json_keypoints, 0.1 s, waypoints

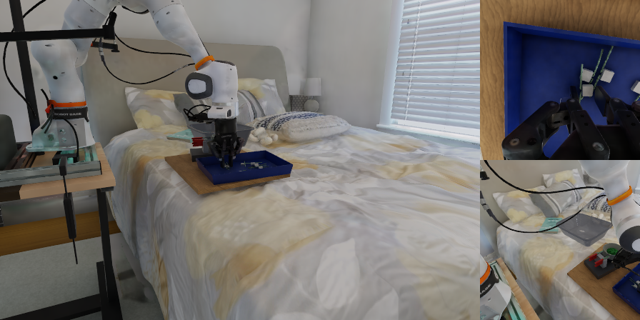R 506 -295 49, 2 2 -100, 99 12 2, 29. Camera 164 -1309 344, 35 90 -25, 93 -36 0
{"arm": {"points": [504.2, -297.7, 169.3, 482.0, -298.3, 48.9, 530.8, -292.3, 49.9]}}

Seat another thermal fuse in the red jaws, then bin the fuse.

{"arm": {"points": [504.6, -298.5, 169.4, 484.7, -298.9, 48.9, 529.7, -292.9, 50.0]}}
